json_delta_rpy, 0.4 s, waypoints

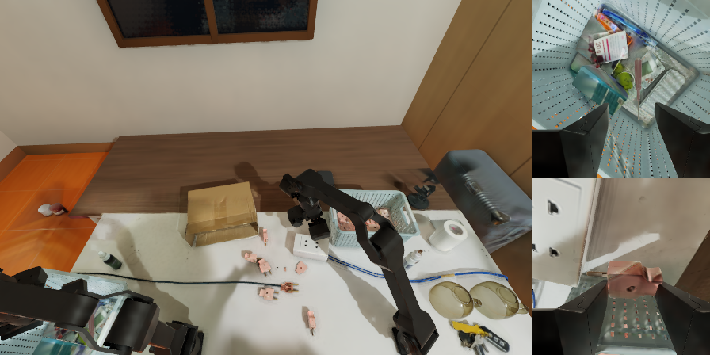R 355 -107 73, 4 -33 -94, 99 11 0, 36. L 43 592 211, 2 20 -98, 45 -88 -17, 40. Camera -74 67 817, 66 1 -75, -2 -100 -3

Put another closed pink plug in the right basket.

{"right": {"position": {"x": -0.8, "y": 10.6, "z": 55.6}, "rotation": {"roll": 11.2, "pitch": -4.8, "yaw": -10.0}, "grip": 0.34}, "left": {"position": {"x": 0.0, "y": 0.1, "z": 0.0}, "grip": 0.46}}
